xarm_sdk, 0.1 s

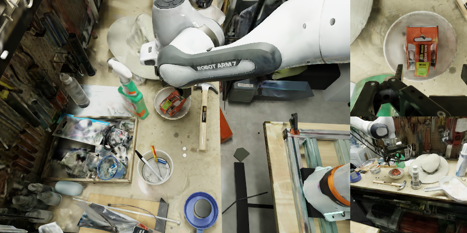R 554 -265 127, -1 4 -100, -76 65 3, 82. Camera 508 162 790, 4 -45 -89, -100 -8 -1
arm.set_servo_cartesian([553.6, -264.8, 127.3, 178.1, 1.4, -130.8])
arm.set_gripper_position(794)

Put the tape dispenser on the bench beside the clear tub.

arm.set_servo_cartesian([560.1, -265.6, 115.8, 180.1, 0.1, -129.7])
arm.set_gripper_position(793)
